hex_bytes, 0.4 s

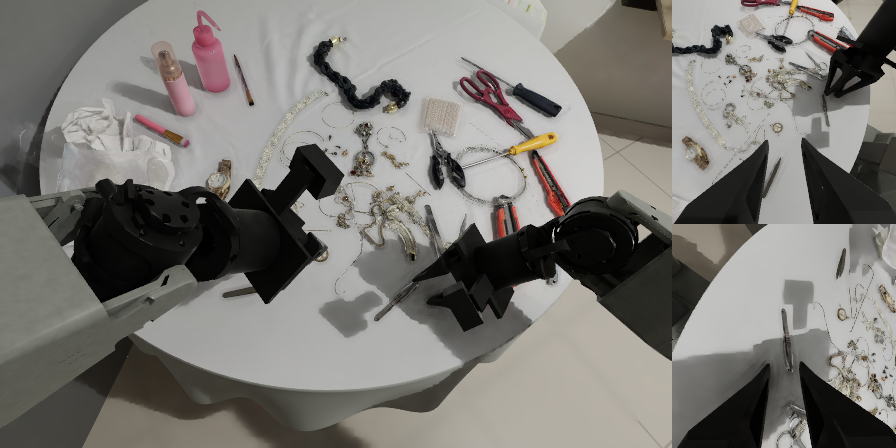R 148 499 182, -61 79 -1, -53 -40 75, 34. L -16 398 202, 51 75 42, 61 2 -79, 39. Camera 526, 4 87 49, 100 -4 0

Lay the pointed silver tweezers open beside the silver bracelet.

8BD86C5A080180D7EF8E98008008008008008008F1
